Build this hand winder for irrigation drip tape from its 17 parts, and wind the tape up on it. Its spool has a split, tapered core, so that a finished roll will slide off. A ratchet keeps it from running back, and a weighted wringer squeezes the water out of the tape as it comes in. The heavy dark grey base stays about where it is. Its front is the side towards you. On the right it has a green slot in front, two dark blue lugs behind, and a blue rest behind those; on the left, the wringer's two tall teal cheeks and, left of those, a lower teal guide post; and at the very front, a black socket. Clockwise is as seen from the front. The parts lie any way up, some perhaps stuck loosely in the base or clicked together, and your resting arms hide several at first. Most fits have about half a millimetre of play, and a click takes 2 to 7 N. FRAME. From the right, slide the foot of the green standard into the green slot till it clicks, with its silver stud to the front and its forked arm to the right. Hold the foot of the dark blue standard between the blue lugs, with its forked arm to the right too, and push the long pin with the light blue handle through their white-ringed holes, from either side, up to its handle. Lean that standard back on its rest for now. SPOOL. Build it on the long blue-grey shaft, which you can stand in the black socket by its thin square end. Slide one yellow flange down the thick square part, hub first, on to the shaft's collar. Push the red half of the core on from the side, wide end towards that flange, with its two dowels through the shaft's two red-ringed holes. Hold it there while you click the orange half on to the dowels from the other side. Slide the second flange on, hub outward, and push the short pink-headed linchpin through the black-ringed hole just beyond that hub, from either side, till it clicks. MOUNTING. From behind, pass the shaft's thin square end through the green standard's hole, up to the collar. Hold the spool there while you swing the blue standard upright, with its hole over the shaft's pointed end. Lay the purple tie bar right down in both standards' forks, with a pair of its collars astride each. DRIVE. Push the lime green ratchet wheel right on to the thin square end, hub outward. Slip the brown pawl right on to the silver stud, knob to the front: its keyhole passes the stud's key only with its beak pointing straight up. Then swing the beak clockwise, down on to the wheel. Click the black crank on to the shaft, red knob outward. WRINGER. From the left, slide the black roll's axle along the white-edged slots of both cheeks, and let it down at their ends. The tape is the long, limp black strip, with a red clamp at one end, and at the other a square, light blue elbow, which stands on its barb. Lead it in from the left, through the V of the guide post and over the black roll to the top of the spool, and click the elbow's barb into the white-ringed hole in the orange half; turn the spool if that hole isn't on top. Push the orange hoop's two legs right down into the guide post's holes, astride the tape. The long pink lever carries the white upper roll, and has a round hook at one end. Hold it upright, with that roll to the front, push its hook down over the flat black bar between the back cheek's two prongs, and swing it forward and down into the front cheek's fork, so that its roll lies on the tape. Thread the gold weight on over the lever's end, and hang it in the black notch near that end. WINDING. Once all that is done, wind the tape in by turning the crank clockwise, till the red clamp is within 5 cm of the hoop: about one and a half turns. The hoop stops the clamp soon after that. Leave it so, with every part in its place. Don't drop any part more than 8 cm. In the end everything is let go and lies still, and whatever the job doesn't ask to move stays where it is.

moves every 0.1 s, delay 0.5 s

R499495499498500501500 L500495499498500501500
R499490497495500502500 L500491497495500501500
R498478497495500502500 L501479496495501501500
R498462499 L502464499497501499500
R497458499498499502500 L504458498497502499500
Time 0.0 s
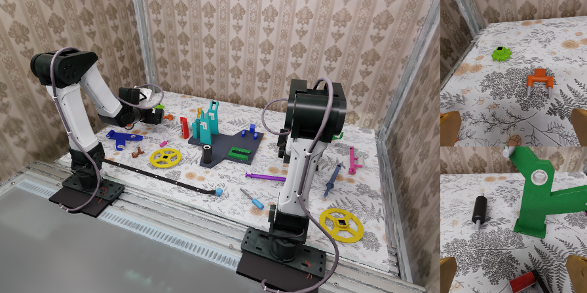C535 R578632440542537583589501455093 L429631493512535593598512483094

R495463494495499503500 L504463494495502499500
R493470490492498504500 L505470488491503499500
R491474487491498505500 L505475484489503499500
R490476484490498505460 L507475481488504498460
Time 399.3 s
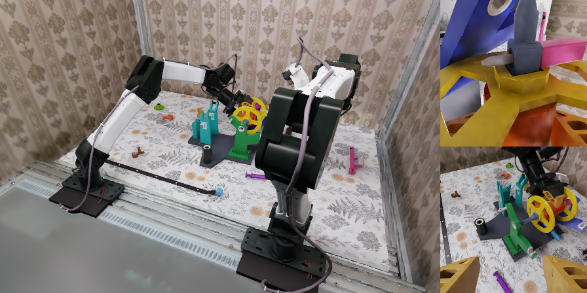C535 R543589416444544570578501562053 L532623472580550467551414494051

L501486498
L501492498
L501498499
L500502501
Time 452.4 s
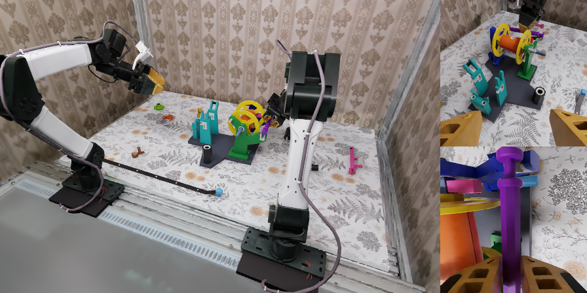C535 R545622449465587536581547464014 L456585448591541509512495401057

R500496505
R499496503
R499497501
R499497500
R499497500
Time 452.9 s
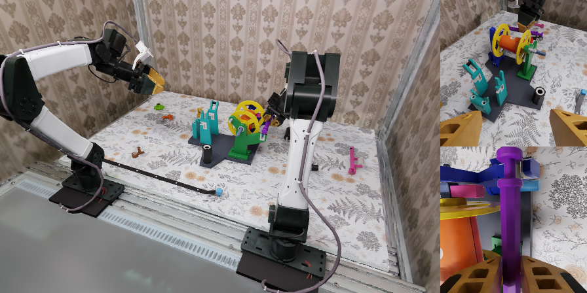C535 R545621450466586538581547465014 L456585448591541509512495401057

R499498500
R500498500
R500498500
hold
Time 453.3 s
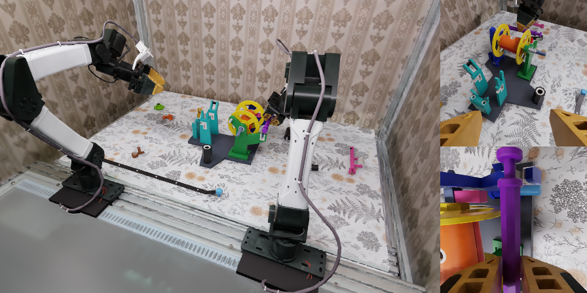C535 R545621451466585539581548466014 L456585448591541509512495401057

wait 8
R500497501502501500490
R500496503504501499490
R499498501503501499490
R498502499
R496505496500500500490
R497504495
R498500498
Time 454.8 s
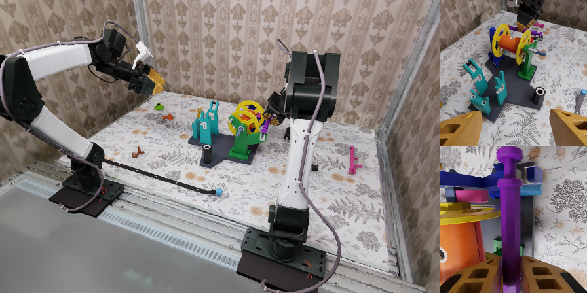C535 R545621451465585539581549466014 L456585448591541509512495401057

R499499499502500499490
R499500499
R499502499
R499503498
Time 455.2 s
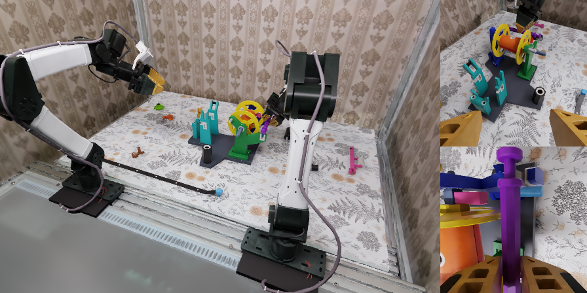C535 R545622452465585540580549466014 L456585448591541509512495401057

R499504498
R499504498
R500504498
R499504498
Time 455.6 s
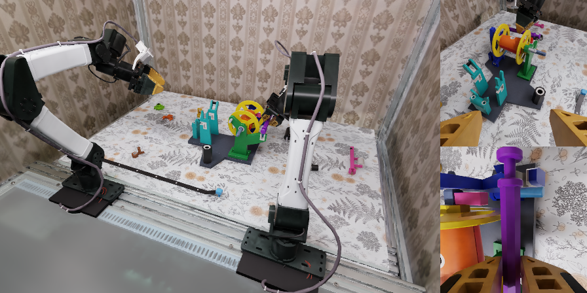C535 R544622452465585541581549466014 L456585448591541509512495401057

R499505498
R499506497
R499507496499500499490
R500507496
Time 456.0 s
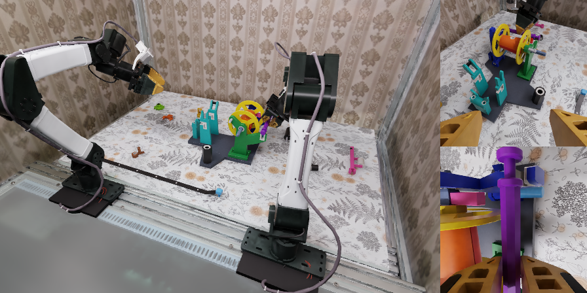C535 R544623452465585541581549467014 L456585448591541509512495401057

R500508496
R499507496
R500507496
R500507496
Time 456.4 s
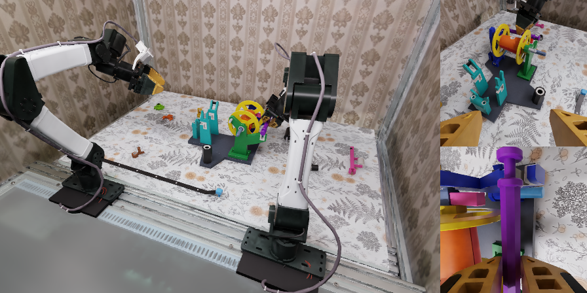C535 R544624452465584541580549467014 L456585448591541509512495401057

R499507496
R500507496
R500500500500500500490
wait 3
R500497500500500500490
R501494501501501499490
